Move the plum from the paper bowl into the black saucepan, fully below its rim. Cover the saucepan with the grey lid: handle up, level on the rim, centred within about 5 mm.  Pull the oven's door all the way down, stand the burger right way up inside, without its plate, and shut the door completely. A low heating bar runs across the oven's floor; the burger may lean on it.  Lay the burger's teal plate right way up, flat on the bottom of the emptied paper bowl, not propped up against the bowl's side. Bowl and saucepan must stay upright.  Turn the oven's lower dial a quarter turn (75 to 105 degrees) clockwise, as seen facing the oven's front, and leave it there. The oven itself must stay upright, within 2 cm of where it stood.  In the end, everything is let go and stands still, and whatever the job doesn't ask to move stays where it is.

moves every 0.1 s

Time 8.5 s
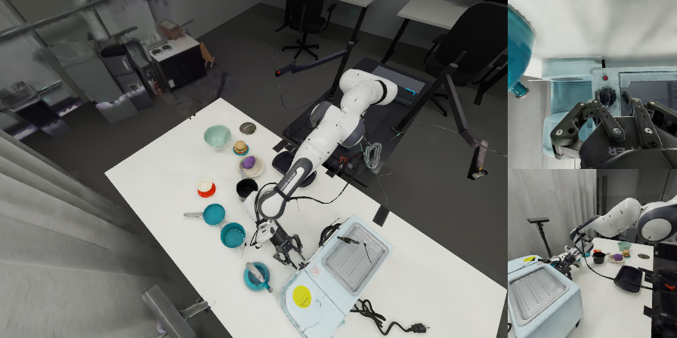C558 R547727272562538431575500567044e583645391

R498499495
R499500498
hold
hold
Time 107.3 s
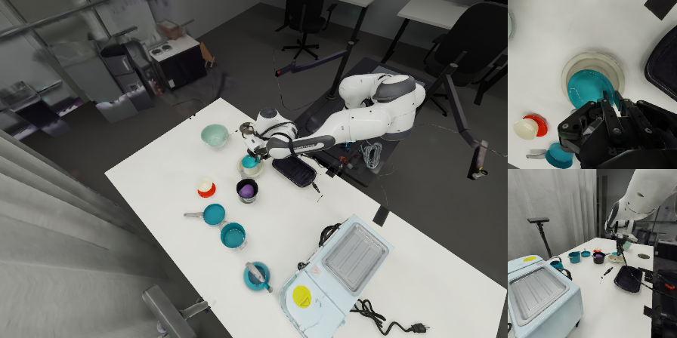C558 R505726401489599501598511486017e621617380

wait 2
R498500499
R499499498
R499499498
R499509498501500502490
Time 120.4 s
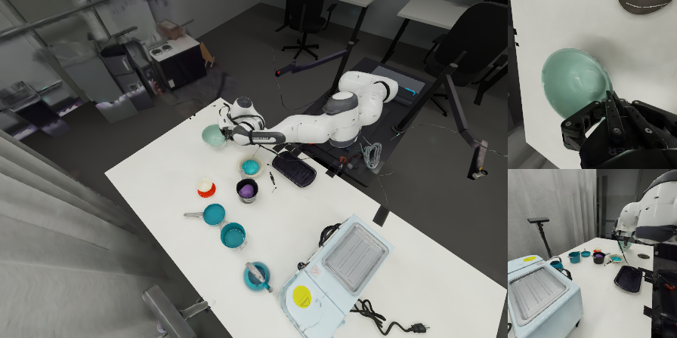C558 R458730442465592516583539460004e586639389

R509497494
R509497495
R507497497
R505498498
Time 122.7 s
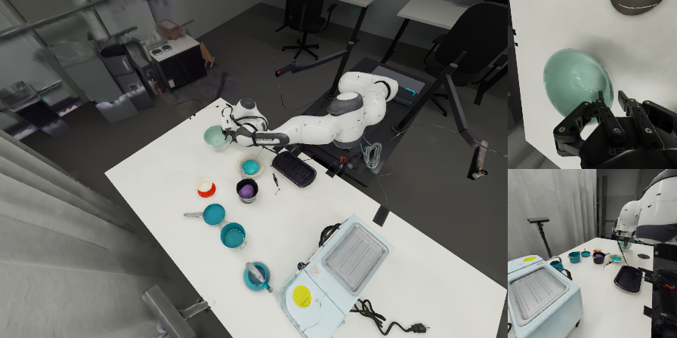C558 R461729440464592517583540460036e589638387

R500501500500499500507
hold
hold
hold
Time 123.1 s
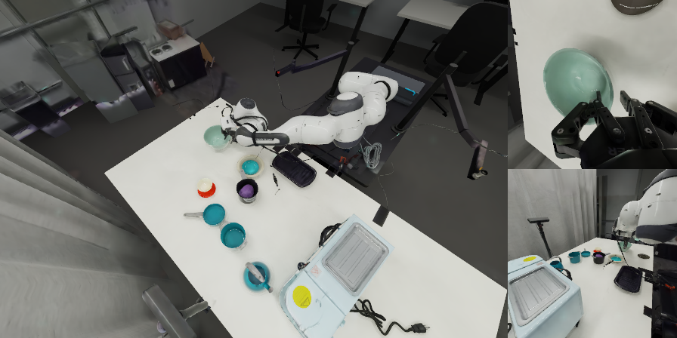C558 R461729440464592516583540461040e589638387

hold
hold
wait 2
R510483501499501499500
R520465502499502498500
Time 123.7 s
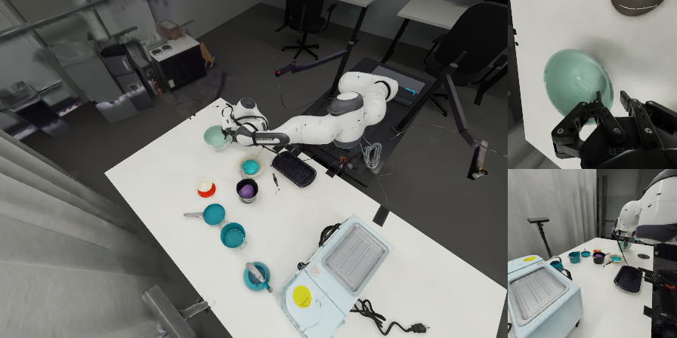C558 R461728441464592517583540461040e590637387

R527467514496505495500
R533477524494507491500
R535492534491510488500
R526499530493508490500
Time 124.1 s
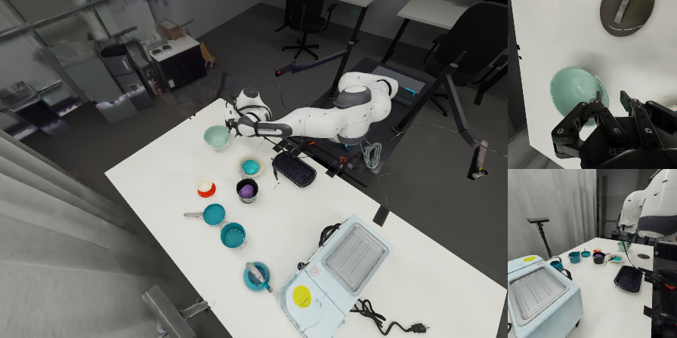C558 R469721448469594515582534454040e591631387

R523502532493508490500
R522503533493508489500
R524503536493509488500
R518500529494507491500
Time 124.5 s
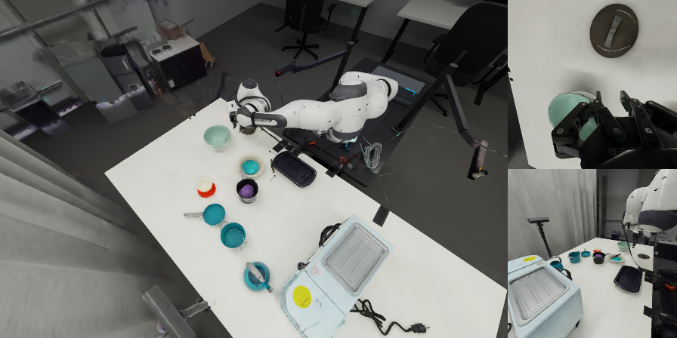C558 R475723458478597512581525446040e587628391

R518499530493508491500
R520499531493508490500
R523500534493509489500e480494520
R519499529494508491500
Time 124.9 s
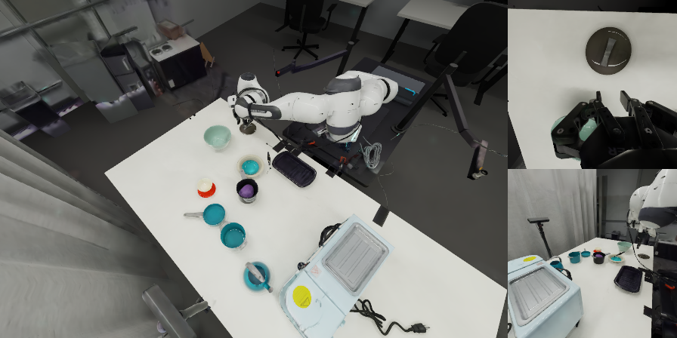C558 R480725466485599508578516440040e582626395

R517499527494507492500
R515499522495506492500
R514498519496505492500
R511497516496504493500
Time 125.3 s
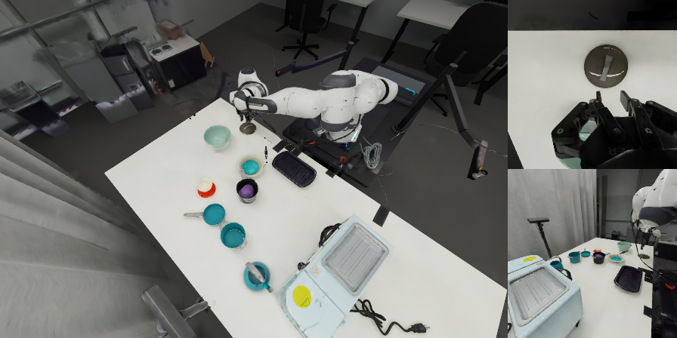C558 R485726475492600504575508434040e578626399

R508496514497504494500
R506496511497503494500
R505496510498503495500
R504496509498503495500
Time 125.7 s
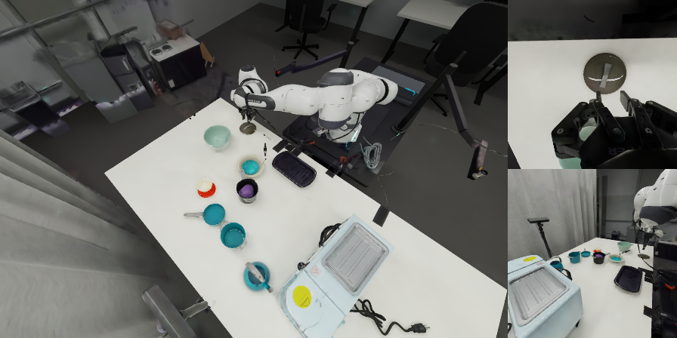C558 R487726478495600502573505432040e576625402

R503496509498503495500
R503496509498503495500
R502495508498502495500
R500495505499502496500
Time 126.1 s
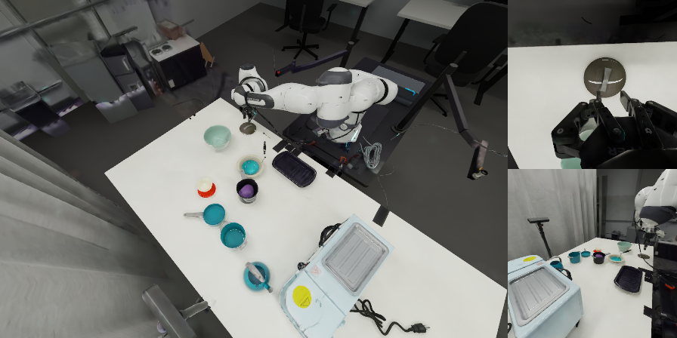C558 R488727481496600501572503431040e575625403

R499495503499502496500
R499495501499501497500
R499495501499501497500
R499495501499501497500
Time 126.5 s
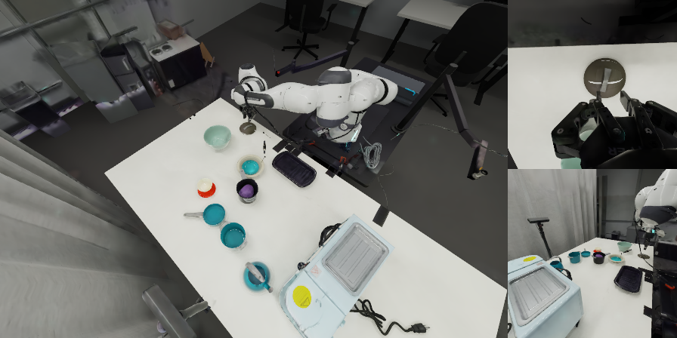C558 R489726481497600500573502431040e575625403

R499496502499502497500
R498496502500502498500
R499498501
hold
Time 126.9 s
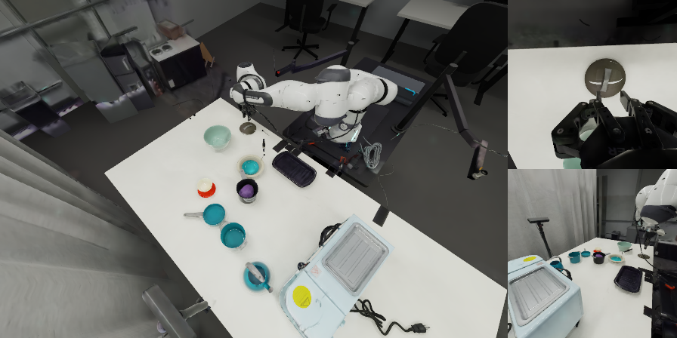C558 R488725482499600499572500431040e574624405

hold
R501502499
R501502499
R501502499
R501502499
R501502500
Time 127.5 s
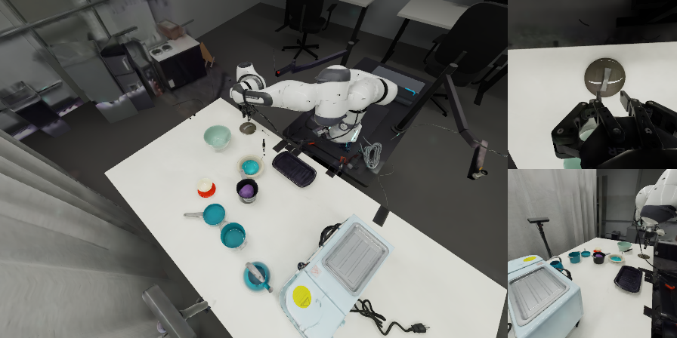C558 R488725481499600499572500430040e574624405

R501502500
R502502501
R502502501
R502502502
R502501502
R502501502
R501501502
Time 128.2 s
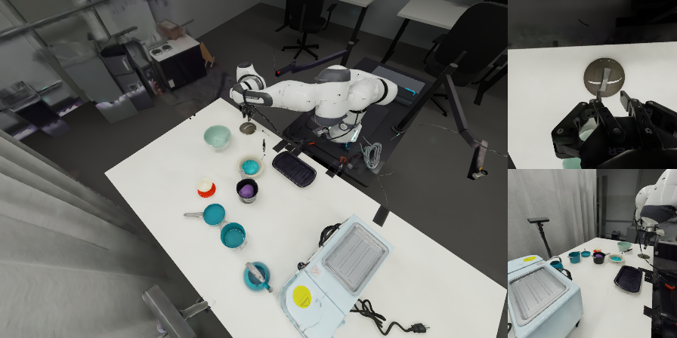C558 R488725481500600499572500430040e574624405

hold
hold
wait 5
R500514502500507501500
R500526504500513500500
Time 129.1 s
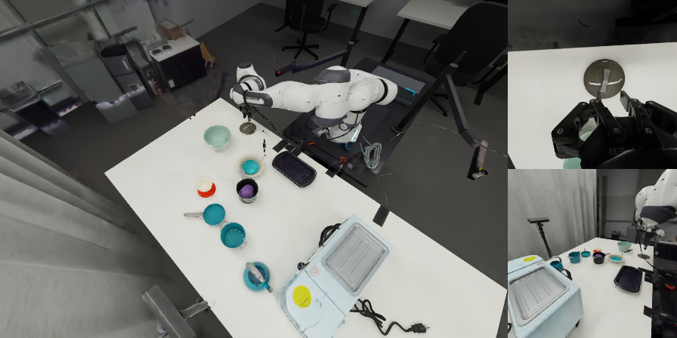C558 R489726481500600500570500428040e574625404

R500532504500515500500
R499535504500512501500
R497533505500508501500
R495528504499505501500
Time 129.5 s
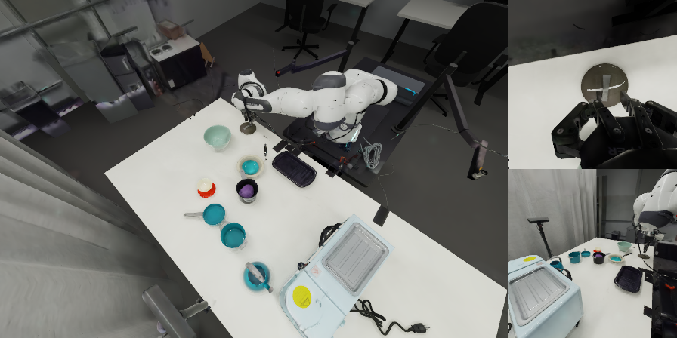C558 R490734482501600501562500422040e573629404

R493523503499504501500
R491518502498503502500
R490515501498502502500
R490513500498502502500
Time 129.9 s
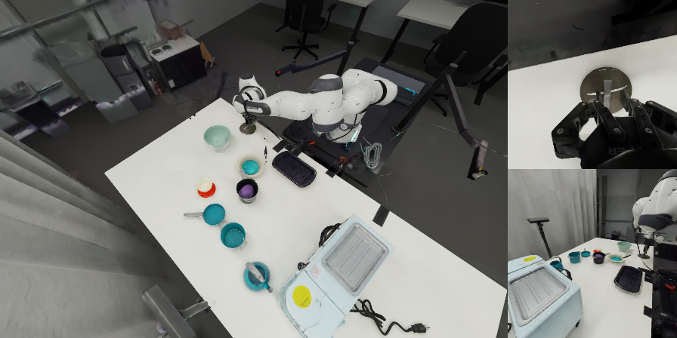C558 R491740482501600501560500420040e572632404

R490513500
R490513500
R490513501
R491511501
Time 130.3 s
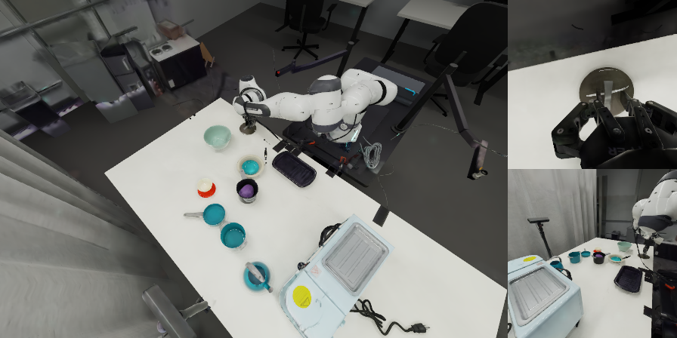C558 R491743482501600501559500419040e571634405

R491508501
R491506501
R490504500
R490504500
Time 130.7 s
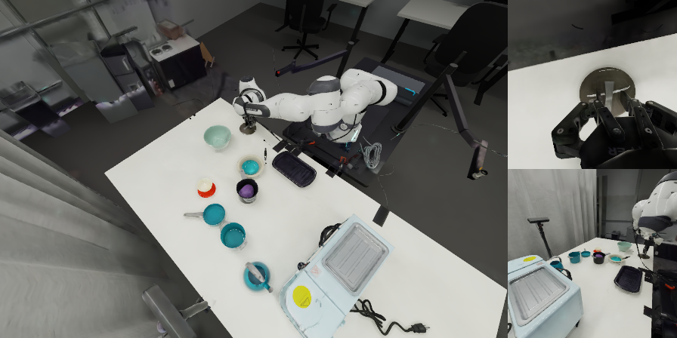C558 R490744482500600501559500419040e570634405

R492503501
R495503501
R497502501
hold
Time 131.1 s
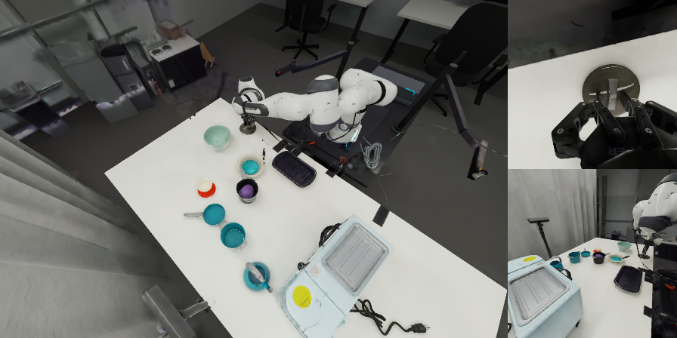C558 R489745483499600499559500419040e569635406

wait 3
R502499499
R502499499
R502499499
R502499499
R502499499
hold
R502499500
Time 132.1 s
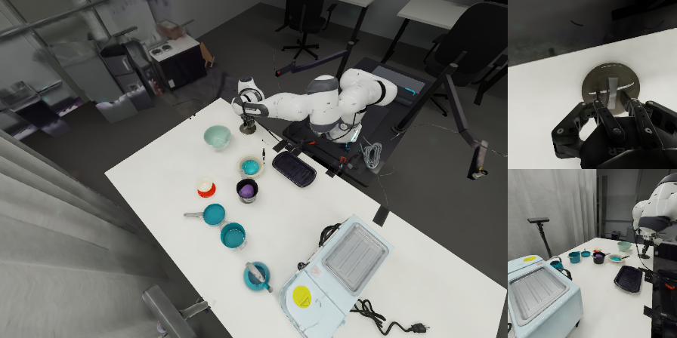C558 R488745482499600499559500419040e569635406

R502499501
R502499501
R502499502
R502499501
hold
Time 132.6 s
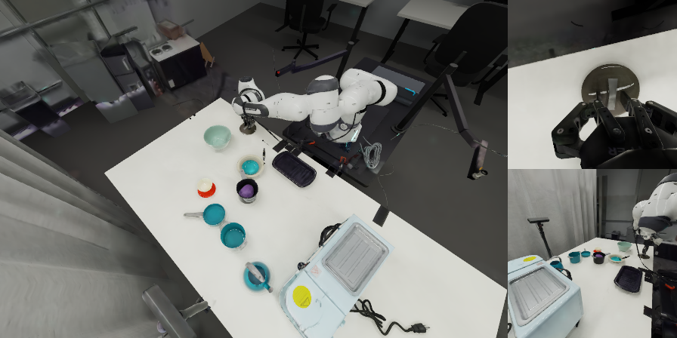C558 R489745482500600499559500419040e569635406

hold
hold
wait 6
R500500500500500500461
R500500500500500500461
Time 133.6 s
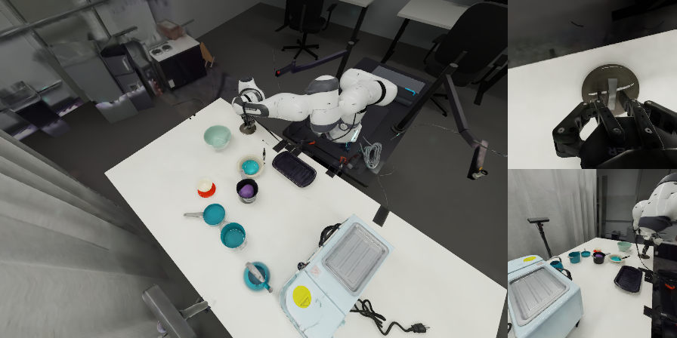C558 R489745483499600500559500419032e570635406

R500500500500500500464
R500500500500500500473
R500500500500500500482
R500501500500500500488
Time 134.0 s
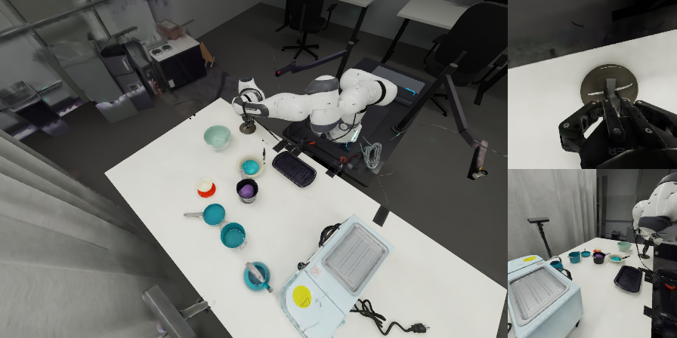C558 R489744483499600500559500419013e570635406

R500501500500500500488
R500501499500500500488
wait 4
R500485500
R500469500
R500453488
R503443473
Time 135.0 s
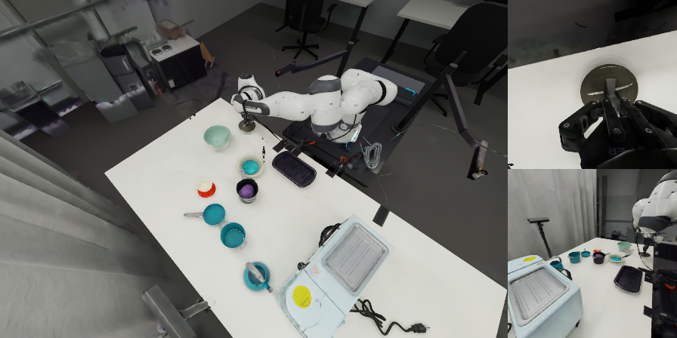C558 R487738483498600502559503419012e572633404

R505441452497501498490
R507442437496501498490
R508453436496501498490
R510462441497501498490
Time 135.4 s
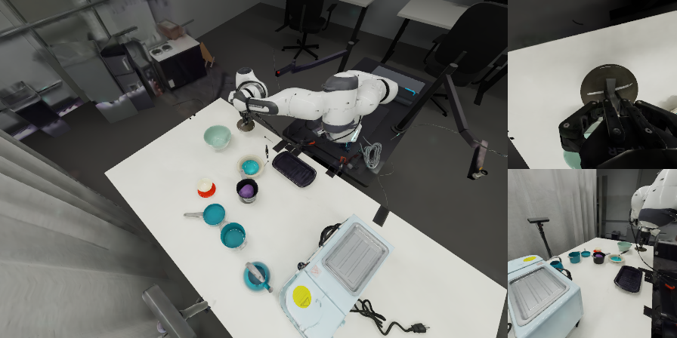C558 R487724470498600502559503420012e580626398

R511470448497501498490
R510479465497502498490
R509485465497502498490
R508488462497502497490
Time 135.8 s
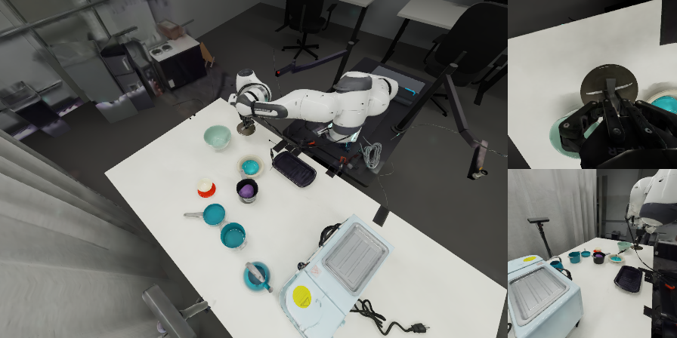C558 R488717455497600503559504419012e589623392

R507488456497501497490
R506489462497501497490
R506490459497501498490
R505491457497501498490
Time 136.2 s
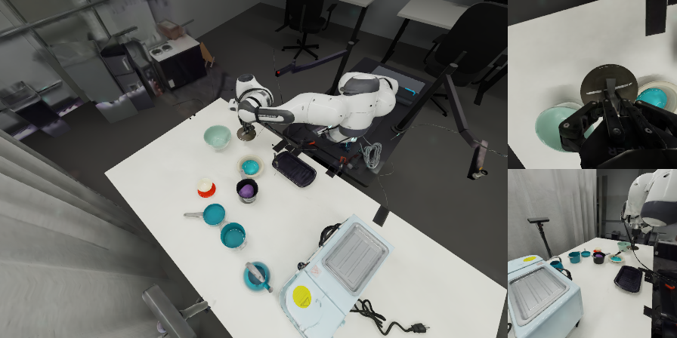C558 R488716443497600502559503419012e594622388

R505492453497501498490
R505492461497501497490e513495495
R504492459497501497490e513496495
R502492457498501498490
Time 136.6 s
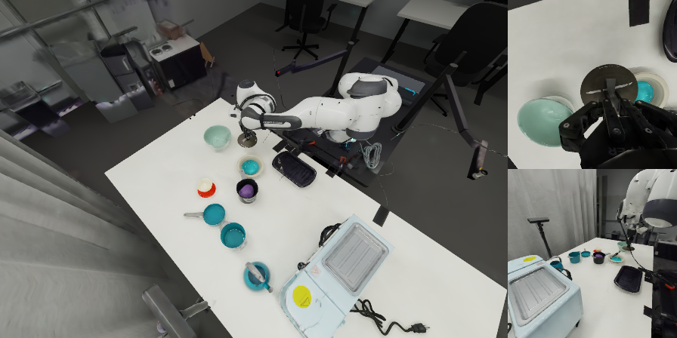C558 R490716433498600501559502419012e599622386

R500493453
R499494461
R500495459
R499496459
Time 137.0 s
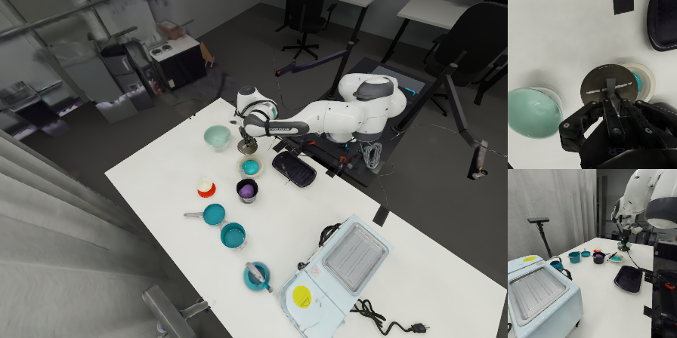C558 R490715419497600500559502419012e604622383

R499496455
R499497463
R499499461
R499500460500500497490
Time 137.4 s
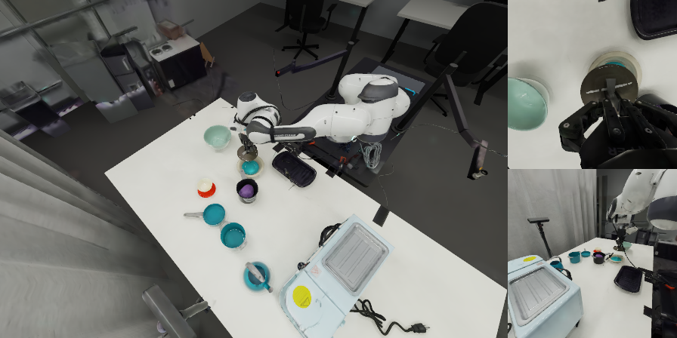C558 R491714408497600499559501419012e607622382

R499501455501500497490
R499501463501500497490
R499501462501500497490
R499502460502501497490
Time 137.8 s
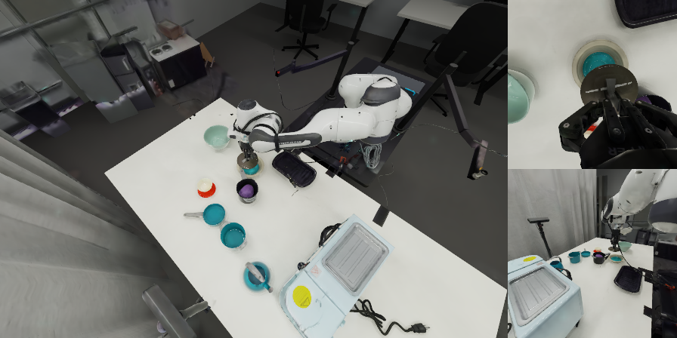C558 R491714395497600498559500419012e609623381

R499502456502501497490
R499501464502501497490
R499502462502500497490
R499503461502500497490
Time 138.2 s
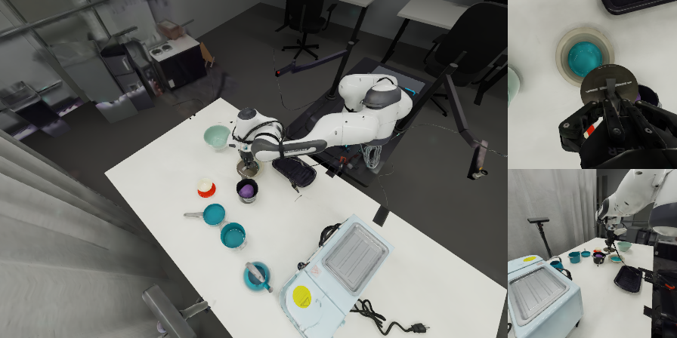C558 R491714384497600498558500419012e610625380

R499503458502500497490
R499503465502500498490
R499503468502500498490
R500503473502500498490
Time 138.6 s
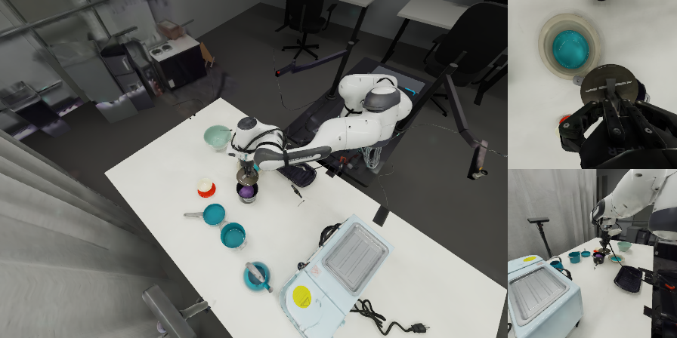C558 R491715371497600498559500419012e611627379

R499502476502501497490
R499502479502501497490
R499502483502501497490
R499502486502500497490
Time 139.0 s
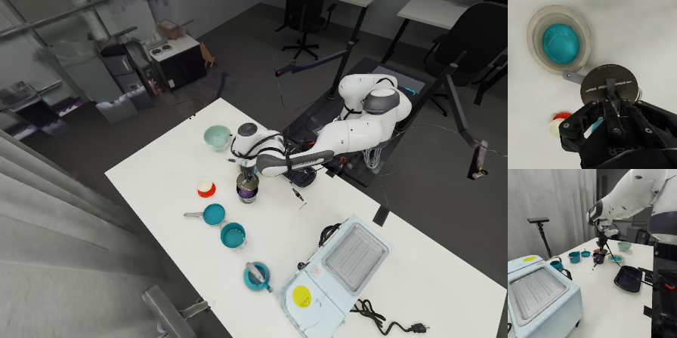C558 R492716365497600498558500419012e611628379

R498502489502500497490
R498502490502500497490
R498501490502500497490
R498501491502500497490
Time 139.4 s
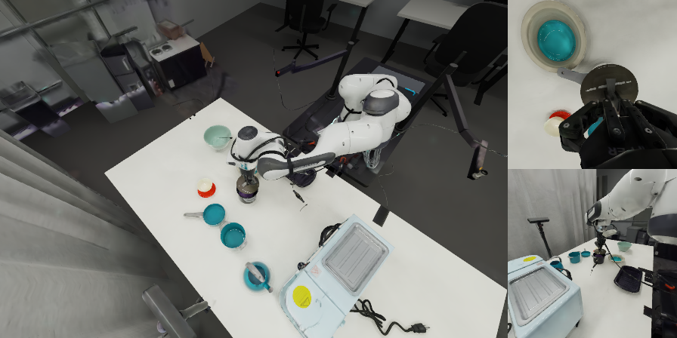C558 R492716362497600498559500419012e611629379

R498501493502501497490
R498501496502501497490
R498501499502500497490
R498501500502500497490
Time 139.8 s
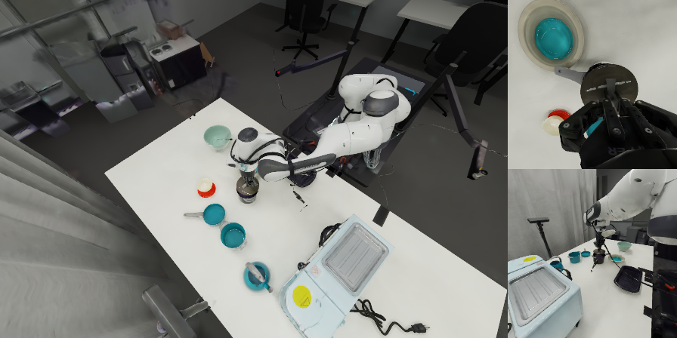C558 R492716360497600498559500419012e611629379

R498501501502500497490
R498501500
hold
hold
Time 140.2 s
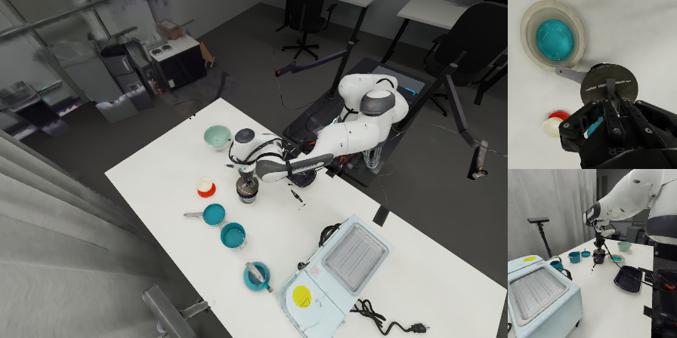C558 R491716361499600500558500419012e608630379

hold
hold
hold
hold
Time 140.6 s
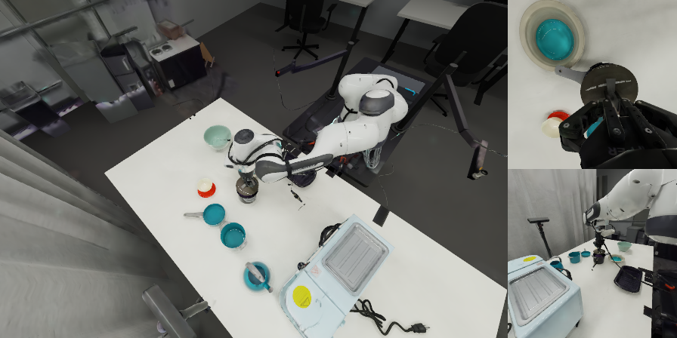C558 R491716360500600500559500419012e608630379

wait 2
R501507501
R500512501
R500515501
R498516501
R496514501
